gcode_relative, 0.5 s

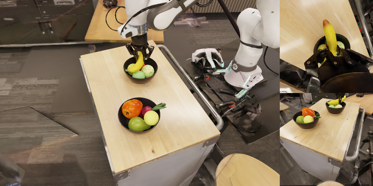R 541 -158 77, -6 3 -100, -74 67 7, 33. Camera 843 557 728, -25 -60 -76, -92 38 0

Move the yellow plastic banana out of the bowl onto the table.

G91 G1 X1.9 Y-0.8 Z39.0 A-0.2 B0.0 C0.1 S0.0
